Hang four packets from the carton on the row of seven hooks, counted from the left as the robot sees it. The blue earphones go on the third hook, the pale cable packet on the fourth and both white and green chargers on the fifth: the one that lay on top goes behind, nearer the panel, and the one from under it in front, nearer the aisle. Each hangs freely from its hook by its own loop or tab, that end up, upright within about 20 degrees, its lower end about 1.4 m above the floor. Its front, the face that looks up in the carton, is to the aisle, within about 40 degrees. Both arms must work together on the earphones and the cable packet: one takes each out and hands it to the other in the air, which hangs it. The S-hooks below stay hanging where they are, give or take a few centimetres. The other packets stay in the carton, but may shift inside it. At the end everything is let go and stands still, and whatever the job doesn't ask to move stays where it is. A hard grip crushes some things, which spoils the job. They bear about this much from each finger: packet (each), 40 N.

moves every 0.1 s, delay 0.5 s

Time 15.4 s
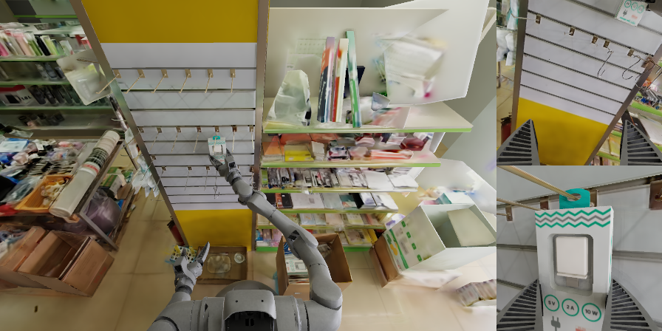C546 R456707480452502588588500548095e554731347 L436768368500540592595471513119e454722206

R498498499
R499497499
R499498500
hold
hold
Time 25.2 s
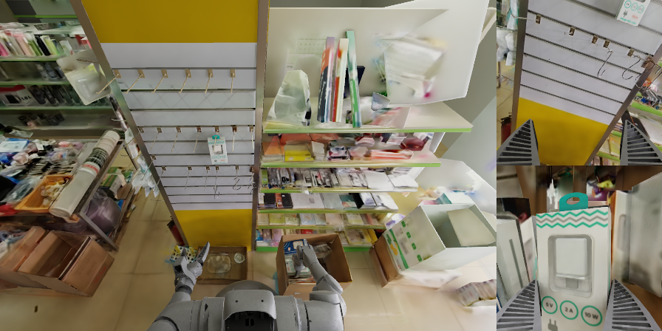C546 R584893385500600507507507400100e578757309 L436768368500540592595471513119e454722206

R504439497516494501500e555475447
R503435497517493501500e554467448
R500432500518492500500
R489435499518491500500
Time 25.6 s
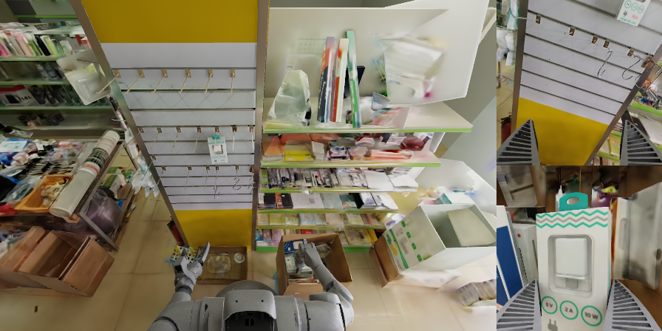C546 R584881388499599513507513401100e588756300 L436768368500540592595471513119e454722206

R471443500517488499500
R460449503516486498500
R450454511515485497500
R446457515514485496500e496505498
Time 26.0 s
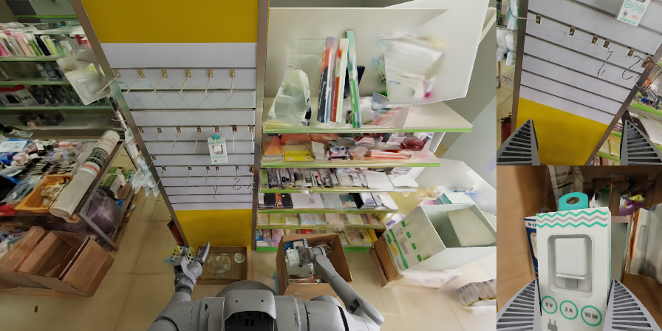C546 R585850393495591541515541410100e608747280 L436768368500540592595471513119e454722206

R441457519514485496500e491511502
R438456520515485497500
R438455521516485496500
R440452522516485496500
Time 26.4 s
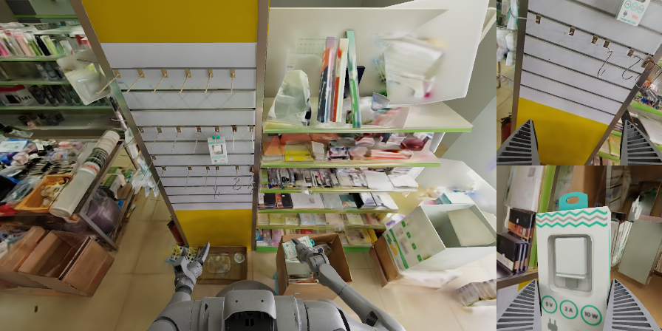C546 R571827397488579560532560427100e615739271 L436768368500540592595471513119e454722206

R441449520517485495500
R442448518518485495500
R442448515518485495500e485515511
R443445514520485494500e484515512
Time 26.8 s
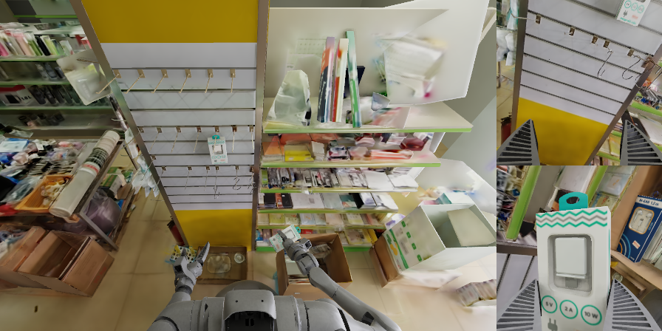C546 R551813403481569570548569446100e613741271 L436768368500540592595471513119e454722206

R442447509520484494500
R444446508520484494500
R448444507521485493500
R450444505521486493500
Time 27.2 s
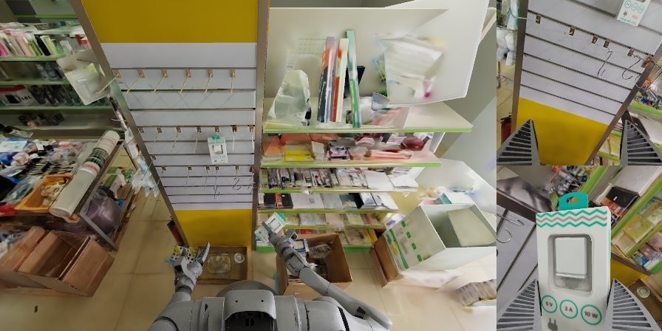C546 R529794410470553580563574475100e610745277 L436768368500540592595471513119e454722206

R451445503521486493500e487508517
R452445502522486493500e486508519
R452447501521486493500
R453447502521486493500
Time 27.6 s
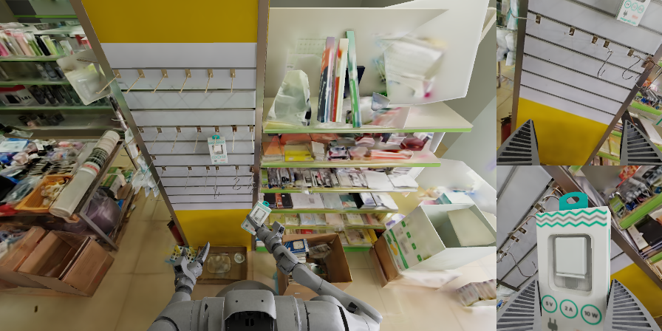C546 R507773414457533584572569510100e605749282 L436768368500540592595471513119e454722206

R453442507520487491500
R453441510519488489500
R457439519515493486500e469495560
R462442526510497485500e459489568
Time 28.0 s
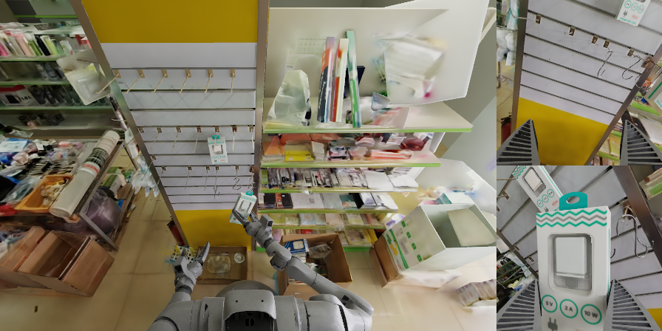C546 R488752415443514581574552543100e601752290 L436768368500540592595471513119e454722206

R471448528504502486500
R479456529501505486500
R484466522500504489500
R487473515500503493500
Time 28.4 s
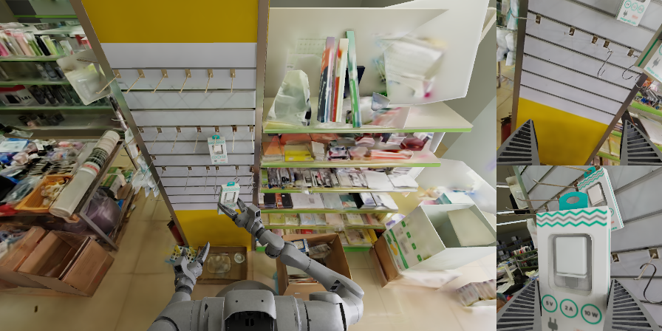C546 R470732417432504573571528565100e594751307 L436768368500540592595471513119e454722206

R492486506500501496500
R494493500
R497499499e495502499
R498501499e496503498
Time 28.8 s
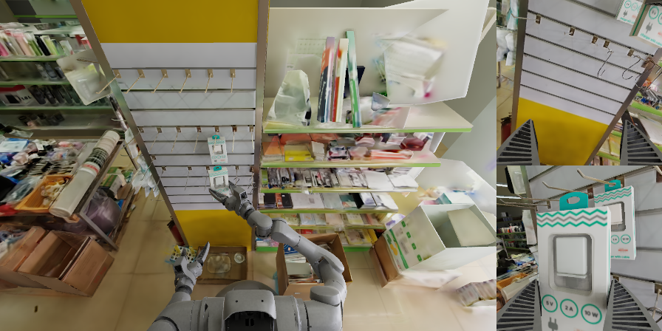C546 R461716429436515576577511563100e579745330 L436768368500540592595471513119e454722206

R499501499
R498502499
R498501499
hold
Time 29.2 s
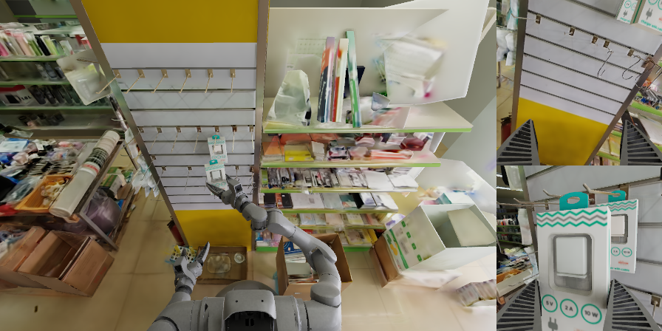C546 R458711432438518577579507562100e573740338 L436768368500540592595471513119e454722206

hold
hold
hold
hold
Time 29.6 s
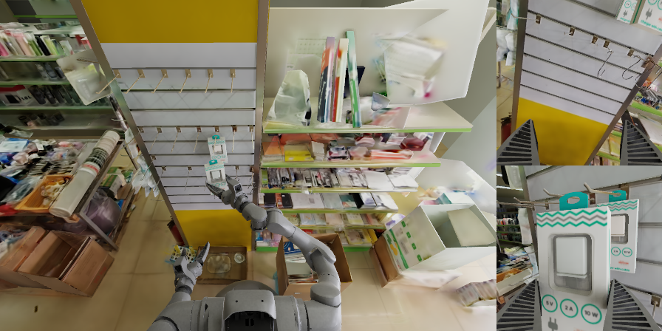C546 R458711432438518577579506562100e572741337 L436768368500540592595471513119e454722206

hold
R499492505
R497484510
R497477514
R497478515
R499486514e490494507
R500493513e492498502
R499500510
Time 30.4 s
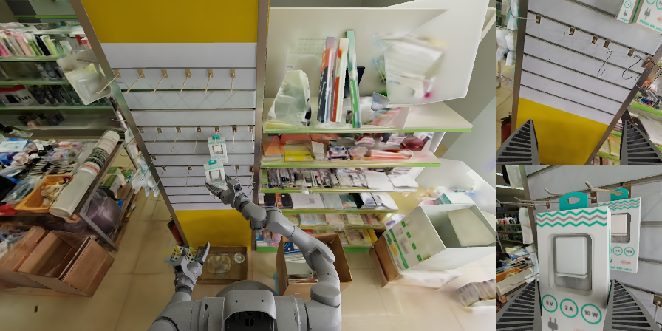C546 R457710432438519576578507562100e570740338 L436768368500540592595471513119e454722206

R500502509
R501501508
R500499508
R500500508
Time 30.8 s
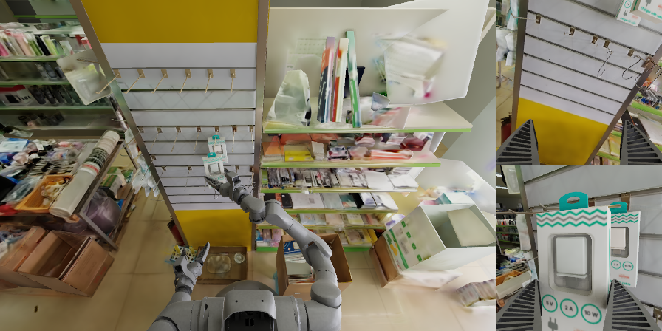C546 R456704438438518576578507562100e567736343 L436768368500540592595471513119e454722206

R500500508
R500500508
R500501508
R500500511502501501500
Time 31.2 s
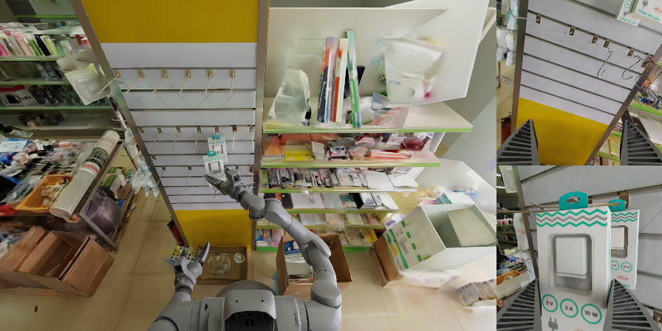C546 R456705441438519576578507562100e566736343 L436768368500540592595471513119e454722206

R500500513503502501500
R500500514503503501500
R499500515504504501500
R498499519506506502500
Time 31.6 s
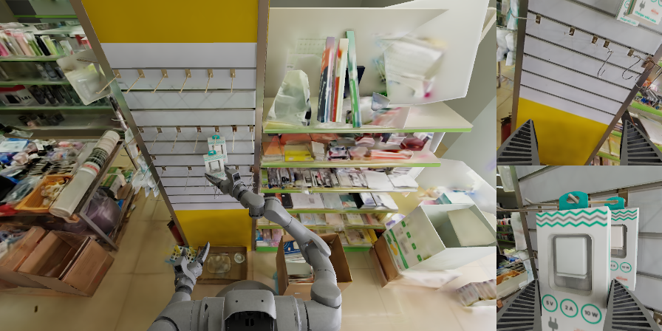C546 R456706444438519576578507562100e566736343 L436768368500540592595471513119e454722206

R497499522507507502500
R497500514504504502500
R498499512504504502500
R499499514505505501500
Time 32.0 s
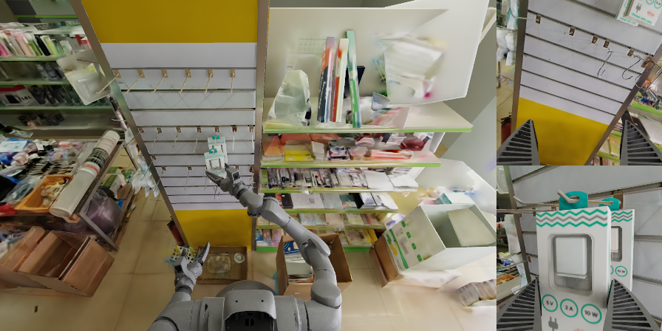C546 R456706449440515579580505560100e565736343 L436768368500540592595471513119e454722206

R498501512504504501500
R500499511503504501500
R500498509503503501500e490504496
R500499507e492503497
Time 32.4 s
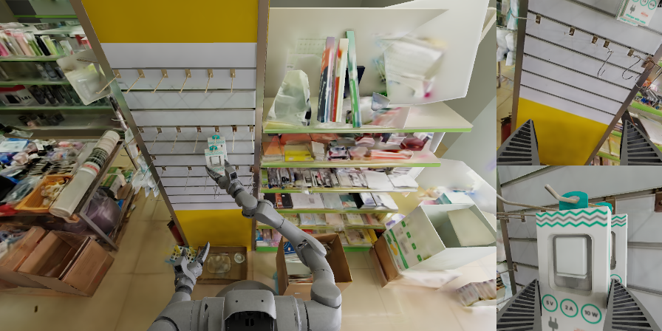C546 R455706456446507584584503554100e562738342 L436768368500540592595471513119e454722206

R500500506
R501499506
R501498507
R501498507
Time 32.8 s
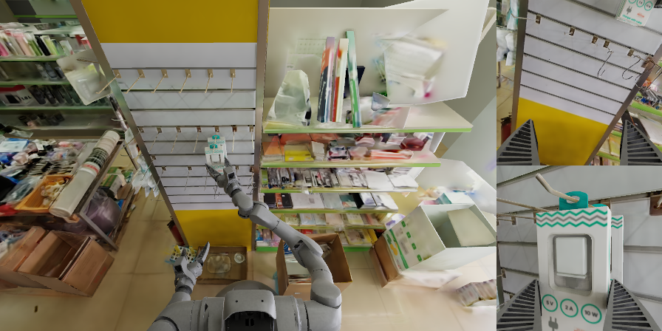C546 R455706461451502587587500549100e559739341 L436768368500540592595471513119e454722206

R502498505
R501497503
R501497502
R501497502
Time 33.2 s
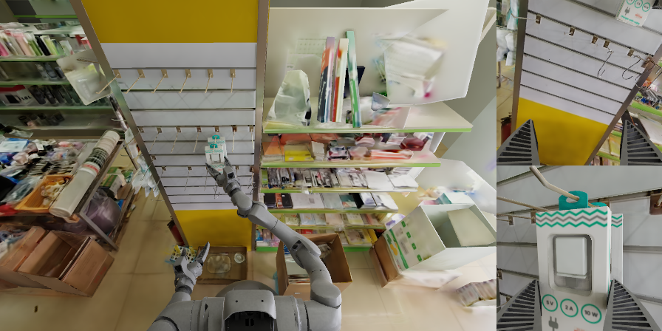C546 R455707463451502587587501549100e557739340 L436768368500540592595471513119e454722206

R501497501
R501497501
R501497501
R501498500
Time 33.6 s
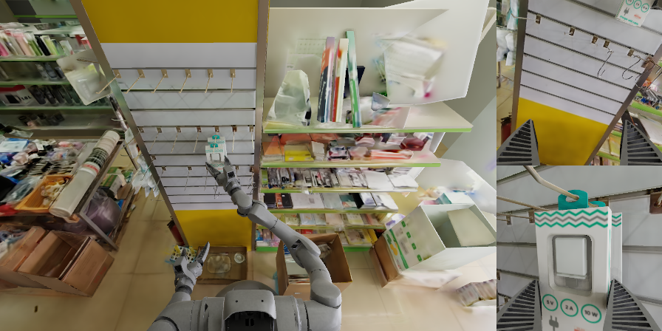C546 R455707464451502587587501549100e557739341 L436768368500540592595471513119e454722206

hold
hold
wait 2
R500500500501501500517
R500500500501501500517
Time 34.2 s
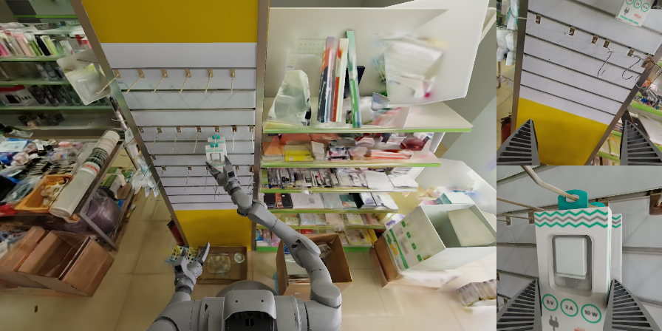C546 R455707464452501587587500548100e557738341 L436768368500540592595471513119e454722206

R499502499500500500511
R499504500
R499504500
R499503500
hold
R505500490
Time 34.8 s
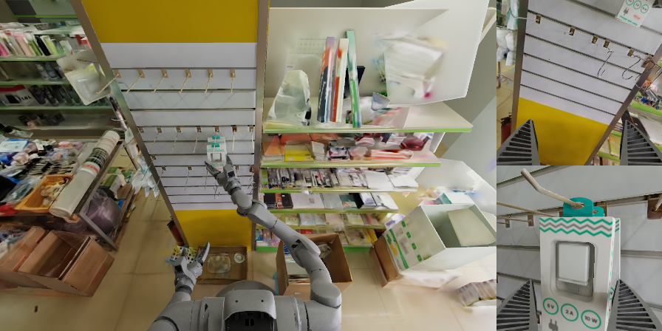C546 R455705464452500588588500548114e557738341 L436768368500540592595471513119e454722206

R510500480
R519501468 Le480497496
R525501461 Le474496495
R533512457497501502496
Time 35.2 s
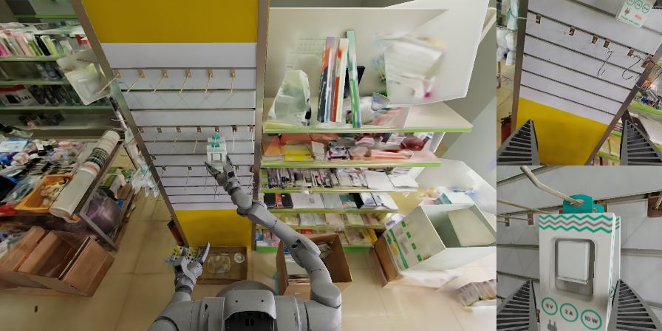C546 R455706464452500588588500548115e557739340 L436768368500540592595471513119e454722206

R540522456495502505500
R545540464493504509489e524535443 Le477495497
R546551473490505513490e520535434 Le471494497
R544562478488504515489
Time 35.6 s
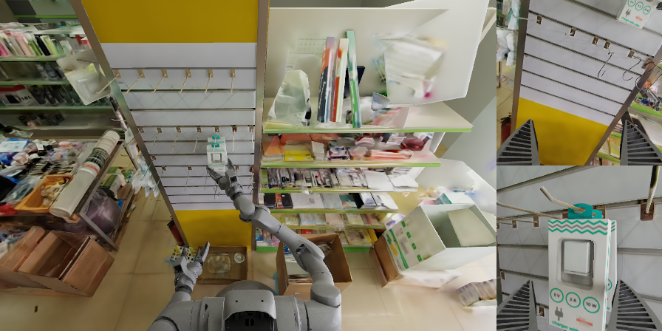C546 R459705455452500588588500548115e563743336 L436768368500540592595470513119e451722205

R543561481488504515489
R545561482488505515489
R545560482489506515489e513510436 Le481496499
R545560482489506515489e509506437 Le480496499
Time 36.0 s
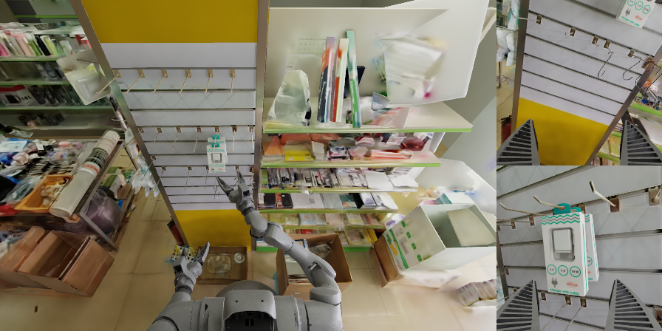C546 R475714440455501589589512544104e573753321 L436768368500540592595470513119e446721205

R546561482488506514489
R548559483489507513489
R549557483490508513489
R550556484490508513489
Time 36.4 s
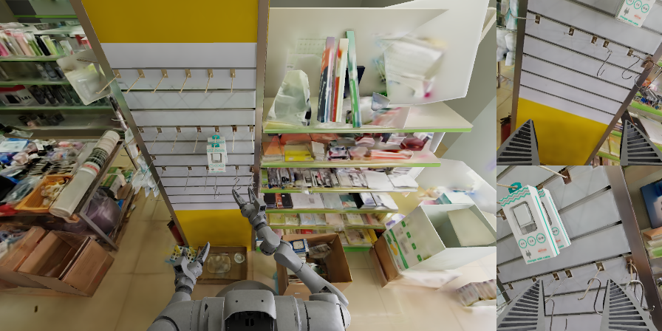C546 R493736433460505592586537535086e581760296 L436768368500540592595470513119e442720204

R552555485490509512493 Le489497500
R553553485491510511493e493495463 Le489497500
R553551486492510510495e490495466
R554551485491510510495
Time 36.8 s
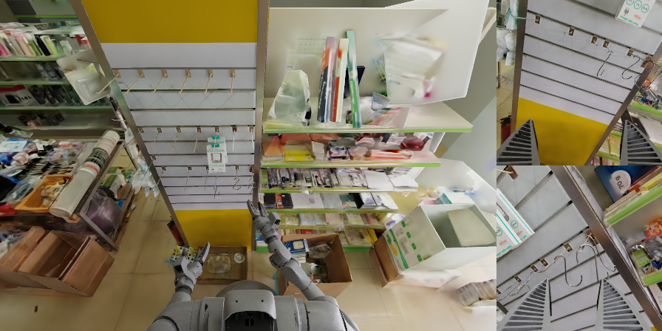C546 R511757427467511594578558521068e584761275 L436768368500540592595471513119e439719204

R555550486492511510500
R556547487493512509500
R557546488492512508500
R558544489492512508500 L509499509500507501500
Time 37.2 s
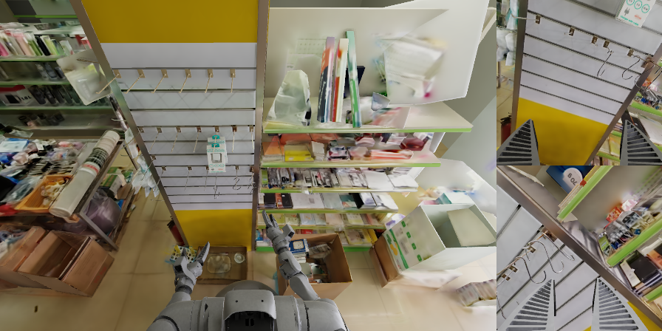C546 R532777422476517596569572504056e584758261 L436768368500540592595471513119e436719204

R557544490493512508500e486502493 L518499517500514503500e466519518
R558543490493513507500e484503496 L530497527500522504500e451531532
R555545488493513508500 L535496532500526505500
R554544489493512508500 L536495535501527505500
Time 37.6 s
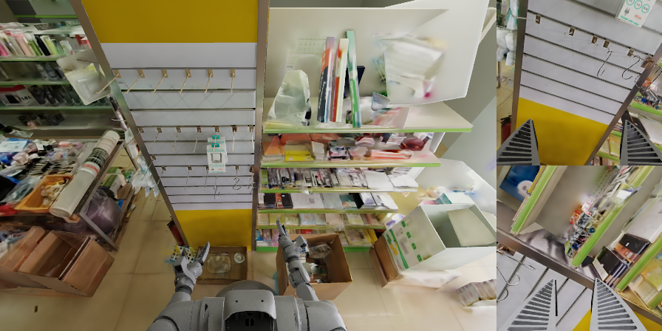C546 R553796417488525596557581486052e582757253 L436768368500540592595471513119e435719205

R555545490493512507500 L536494535501527505500
R547548492493510506500 L534494535501527506500
R540553493493509505500 L532494535501527506500
R526557494493506503500 L531494535501527506500
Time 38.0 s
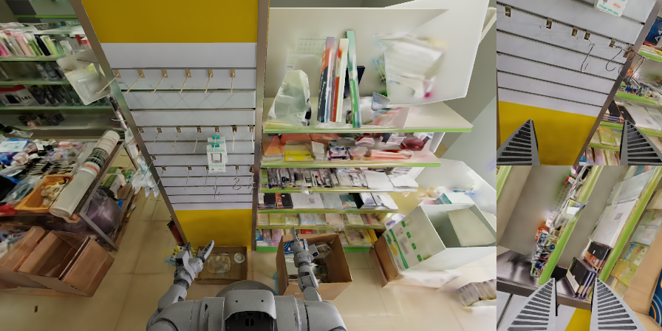C546 R577814412501534594544584469052e578757251 L443768375518541589596474493119e422726213

R514558496493503501500 L532494535501527506500
R503550498494501501500e486509527 L528493535501525506500
R500541500496500501500e486508525 L525491536502524506500
R498529501497500501500 L517490532503519506500
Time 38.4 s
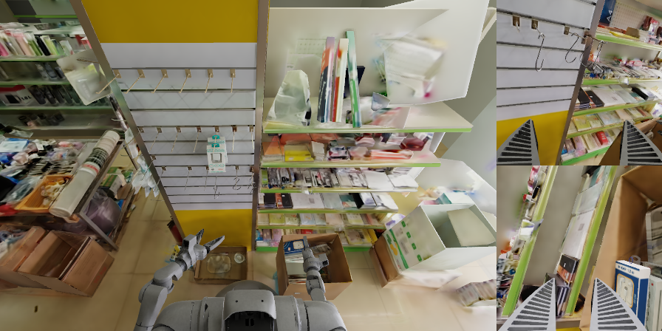C546 R597834407512545589530583454052e576759254 L458768387547543577588479458119e401735239

R499520502 L509488529503514505500
R498508504 L504490517502507503500
R498501504 L498491510503502501500
R498498504 L499497503
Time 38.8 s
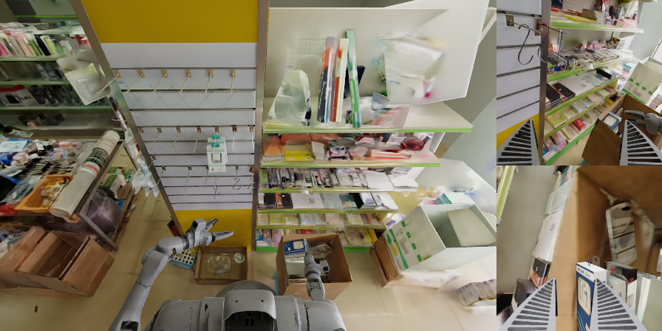C546 R602857403515554583526579444052e572762263 L473768398569547554568483429119e385731270

R498498503
R498498503
R498498503
R498498503
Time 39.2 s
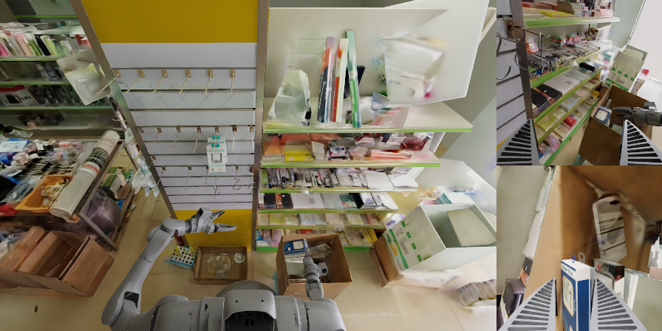C546 R603864403515556582525578442052e570763268 L477766405575550543556487418119e382724289

R499499502
hold
hold
hold
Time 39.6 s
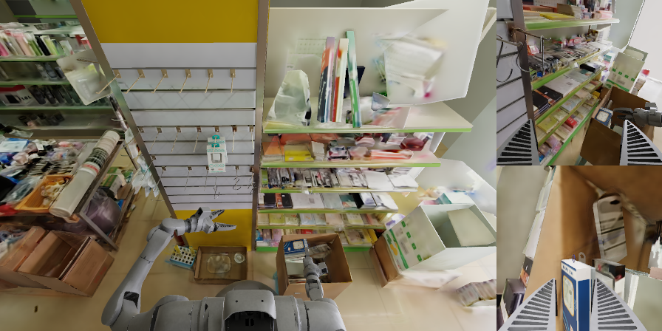C546 R603864403515556582526578443052e570763268 L477765406575549544556488418119e382724289

hold
R502508509
R505515518500499499500
R505514520
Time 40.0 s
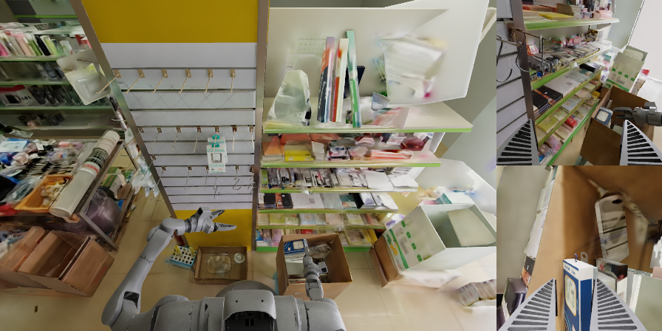C546 R602864403514555582526578443052e570764269 L477765406575549543555488418119e382724289

R505510518
R503508514
R502508513
R502508512
R502508512
R501504508
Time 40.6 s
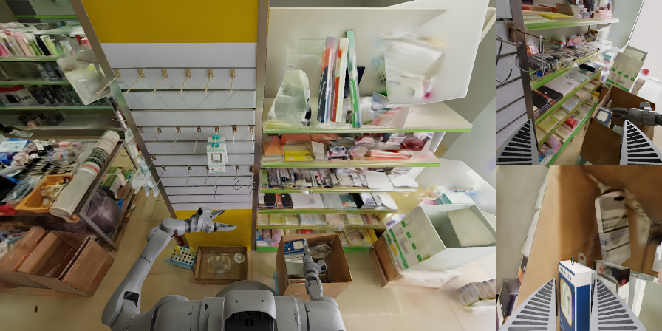C546 R604870409514555582527578443052e569764279 L477765406575549543555488418119e382724289

R501500504
R499496500501499499500
R498492499501499497500
R498488496501499495495
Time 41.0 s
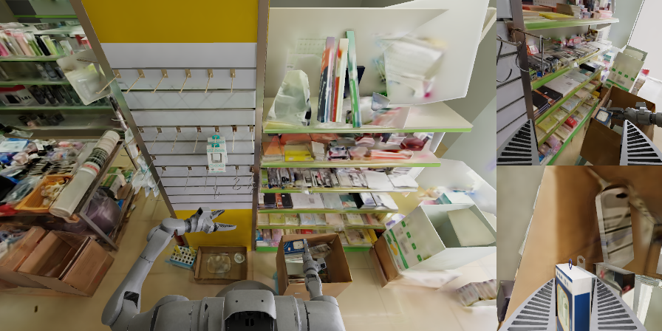C546 R605873413514555582527578443052e568764286 L477765406575549543555488418119e382724289

R499486495502499494495
R497486494503498493491
R496486494503498493493
R497487493502498494488
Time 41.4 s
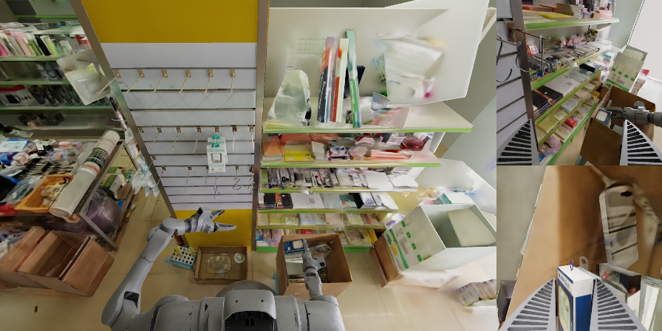C546 R604872415514554583528578444052e568764289 L477765406575549543555488418119e382724289

R498489494502498495492
R500492494501499496490
R501494495501499496494
R502498496500500498490
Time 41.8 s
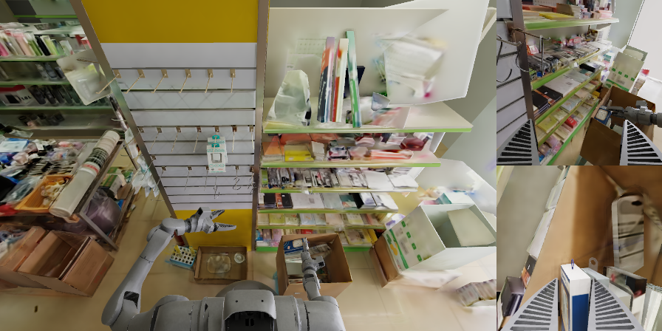C546 R603867414516551585536577447043e568765282 L477765406575549543555488418119e382724289

R502500497500500499492
R502500498500500500494
R502500498500500500495
R502501498500501500495
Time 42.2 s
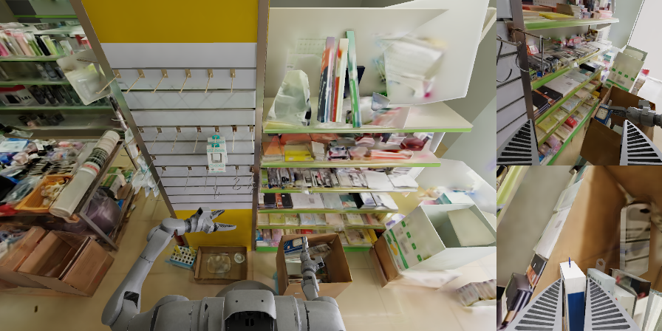C546 R601862413517547586543576450031e568765277 L477765406575549543555488418119e382724289

R502501498500501500495
R502501498500500500505
R501501498
R501501499
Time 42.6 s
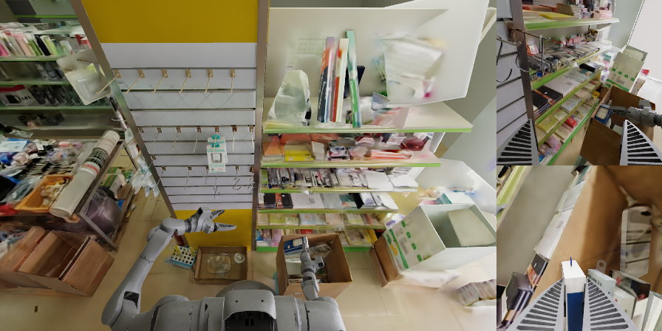C546 R601862412517547587544575451026e568765276 L477765406575549543555488418119e382724289

hold
hold
hold
R502494497500500500504
R504487494
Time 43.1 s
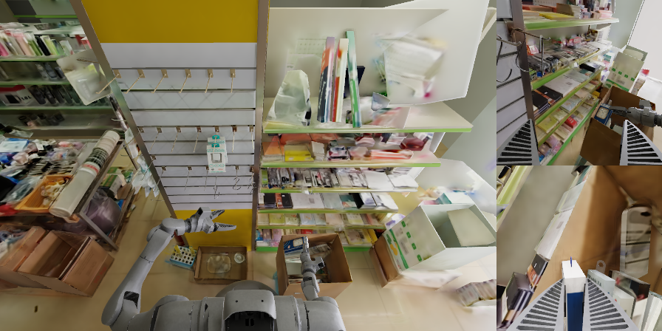C546 R602862412517547587544575451026e568765276 L477765406575549543555488418119e382724289

R507476492
R506469492
R504456494
R502447494
R502436495
R501431494
R491429495501497499500e512486470
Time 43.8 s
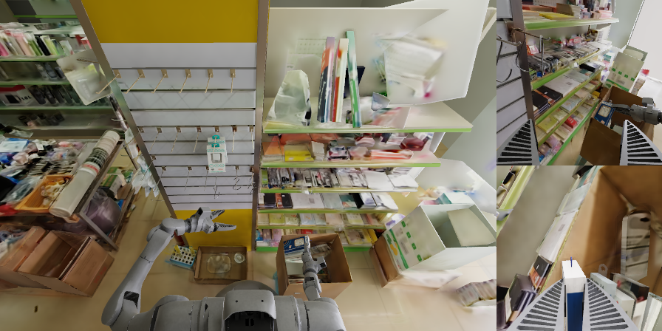C546 R603856410517547587543575450026e571763269 L477765406575549543555488418119e382724289

R481431495503494498500e509486473
R462441497506488497500
R450450498508484495500
R440461500509482494500
